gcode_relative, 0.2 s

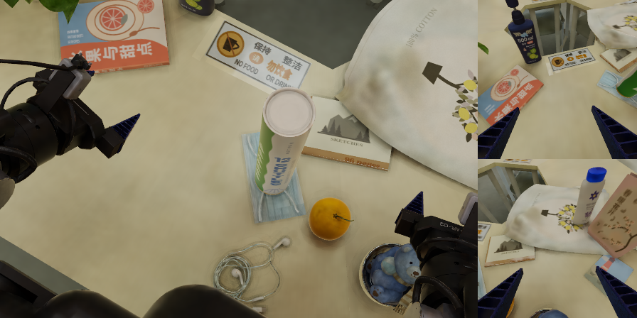R 437 -226 208, 79 11 -61, 15 -99 2, 103. L 341 328 215, 79 -19 -59, -26 -97 -3, 103. Camera 145 -8 1110, 22 12 -97, 48 -88 0

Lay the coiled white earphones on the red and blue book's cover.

T2 G91 G1 X-1.3 Y-3.8 Z-4.2 A0.1 B0.0 C-0.5 S103.4
